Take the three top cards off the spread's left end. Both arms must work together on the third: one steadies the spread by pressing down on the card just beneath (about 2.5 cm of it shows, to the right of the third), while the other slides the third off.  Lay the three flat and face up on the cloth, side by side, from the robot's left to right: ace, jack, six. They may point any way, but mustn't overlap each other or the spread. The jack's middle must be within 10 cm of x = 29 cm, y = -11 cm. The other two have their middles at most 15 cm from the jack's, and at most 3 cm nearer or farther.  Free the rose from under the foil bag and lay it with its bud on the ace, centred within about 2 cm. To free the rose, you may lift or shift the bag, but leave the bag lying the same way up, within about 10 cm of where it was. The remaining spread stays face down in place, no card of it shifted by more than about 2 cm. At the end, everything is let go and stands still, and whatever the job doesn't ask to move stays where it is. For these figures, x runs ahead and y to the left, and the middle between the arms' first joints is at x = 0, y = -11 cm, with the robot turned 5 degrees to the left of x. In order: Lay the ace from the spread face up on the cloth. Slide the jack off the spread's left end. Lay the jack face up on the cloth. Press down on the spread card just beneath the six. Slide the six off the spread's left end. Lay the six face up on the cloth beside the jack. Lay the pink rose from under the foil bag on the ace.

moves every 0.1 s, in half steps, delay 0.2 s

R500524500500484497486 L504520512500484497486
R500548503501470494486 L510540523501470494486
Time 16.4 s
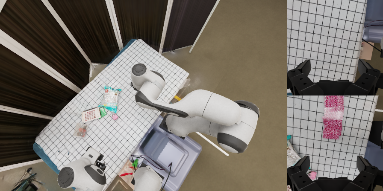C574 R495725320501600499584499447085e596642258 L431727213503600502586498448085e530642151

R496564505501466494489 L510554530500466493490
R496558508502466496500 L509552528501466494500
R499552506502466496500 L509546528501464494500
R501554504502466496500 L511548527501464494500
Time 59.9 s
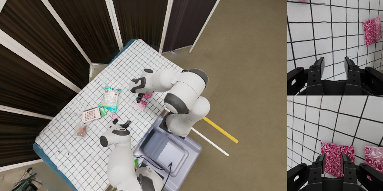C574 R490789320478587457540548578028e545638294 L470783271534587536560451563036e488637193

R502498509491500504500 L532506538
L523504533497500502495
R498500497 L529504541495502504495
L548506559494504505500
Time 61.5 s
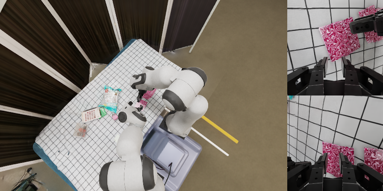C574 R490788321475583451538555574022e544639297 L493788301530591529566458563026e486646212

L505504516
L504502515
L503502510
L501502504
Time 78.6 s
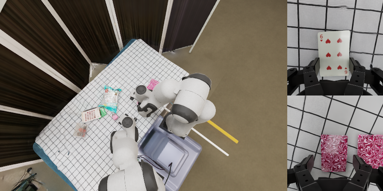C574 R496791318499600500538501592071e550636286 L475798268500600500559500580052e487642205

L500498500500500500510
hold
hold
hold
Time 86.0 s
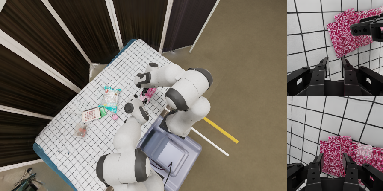C574 R502788336482592465542540582034e548638297 L503787315530591529566459563022e480652219

R496498505492498506500 L513508527
R494496499495498504500 L506506521
R496496498495500504500 L503504518
R496496501 L508504517
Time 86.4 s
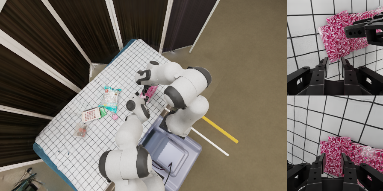C574 R502788337480590460541544580029e547639298 L505788319530591529566458563022e482654221

R497498500495500504500 L505504514
R495498504489500509493 L502504509
R494496509481500512493 L498502504
R496496511486500508495
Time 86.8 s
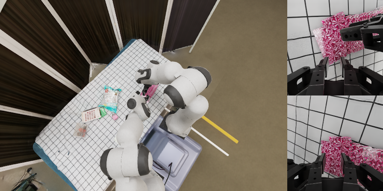C574 R502788337479588457540548578028e547639300 L506789322530591529566459563022e483655223

R495496504495498504500
R492496493
R495498494
hold
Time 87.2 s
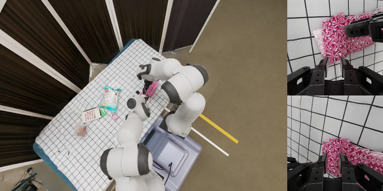C574 R501788339475584451538555574022e545641303 L506789322530591529566459563022e483655223

R499496496
R498496497
R498498497
hold
hold
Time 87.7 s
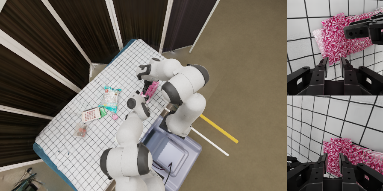C574 R501787339475584451538555575022e546640303 L506789323530591529566459563022e482655224

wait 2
R501518502 L509510508
R501534502 L518522517
R498536501 L516526518
R497522502 L506524511
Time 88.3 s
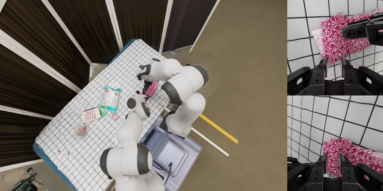C574 R501789338475584451538555575022e545641303 L507790323530591529566458563022e482656224

R497510502 L497514502
R498510501 L497512502
R500508500 L500510503
R500508500 L500510500
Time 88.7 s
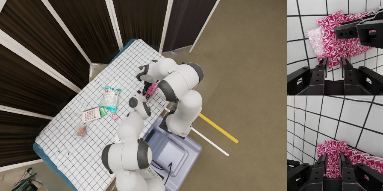C574 R501793339475583451537555575022e541643307 L509794325530591529565458563022e482660228

L492508483
L486508468
L479506456
L479502453
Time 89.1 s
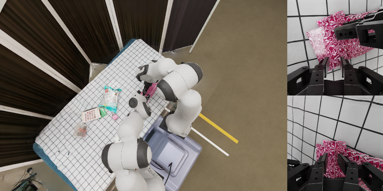C574 R501794339475583451538555575022e541644307 L509795325530591529566458563022e482660228

L481498459
L482498456
L479500453
L477502450
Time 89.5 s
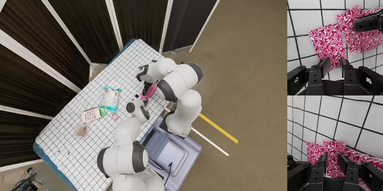C574 R501794339475583451537555575022e541644307 L504796316530591529565458563022e478657224

L484480467
L492458483502500499500
R499484498 L482450476510498493507
R499468496502502499500 L465462454515496486507
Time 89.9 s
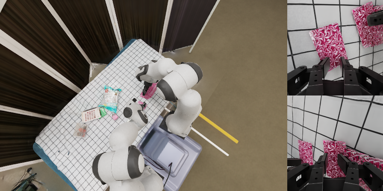C574 R501795339475583451537555575022e541643307 L500793309530591529565458563022e473655218

R498462494 L455486448513496490500
R497476480509500496510 L463486458514498489508
R495494474516498491510 L474478462516496488508
R492498466517498489507 L460480448516494485505
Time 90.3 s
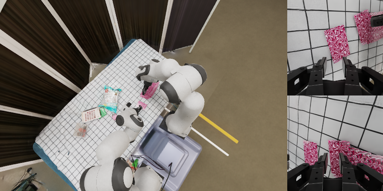C574 R500790338475584453538553575023e544641303 L493787302536586537560448561031e462652206

R489494466517500489509 L449484441516496485509
R492496470518502491509 L459480450519498485509
R492498466518500491508 L463480452517496487508
R489498463518500491510 L461484446515496486509
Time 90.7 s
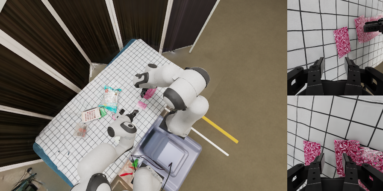C574 R499790334480590462541543581034e546639297 L485783294542578547553437557038e446657191

R490498467520500490510 L461482446516496485508
R492498466519500488510 L463480448516496488508
R492498466519500488514 L461482446517496487510
R491498469518500491510 L463482448515496486508
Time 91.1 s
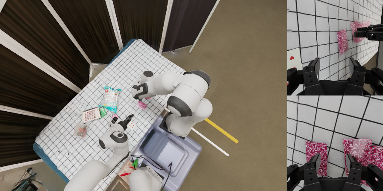C574 R496790326488596477543526586049e548637291 L475778283548565559543424549054e435665166

R492498470517500492508 L465482454515498486508
R497498480511500494500 L481490469508500491500
R496496485509500496510 L490496477507500492508
R499496488509502496510 L490498480506498495508
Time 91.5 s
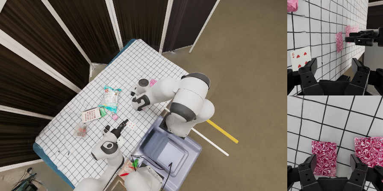C574 R494791320494599489544513589061e549636287 L466773274551553567534415541063e436669146

R497498482509500496507 L483494475508498494505
R498498484508500497500 L486494475507498492500e517498469
R498498491505502496500 L494498482504500495500
R500498493505500496500 L496500488503500498500
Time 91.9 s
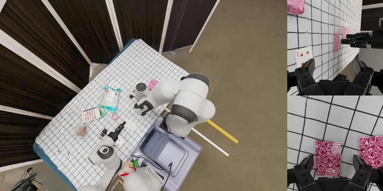C574 R493791318497600494544507589071e549636286 L463772270552548571530413538071e439671139

R500496493505500496500 L496500488
R500496493 L493500485502500496500
R501498492504500499500 L495500486502500496500
R502498493504500499500 L496502488
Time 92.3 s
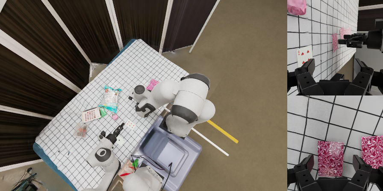C574 R492791317499600498545503589071e549636286 L461771268552545572528411535071e441671136

R504498495 L500502493
R502496499 L504504495
R501496502 L505504496
R502496499 L505504496
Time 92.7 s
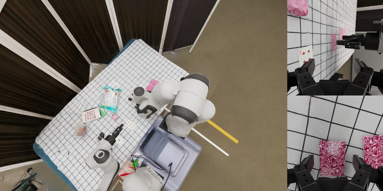C574 R492791315499600500544500590071e549636285 L459770266553543573526410534071e442671133

L505504496
L503504498
hold
hold
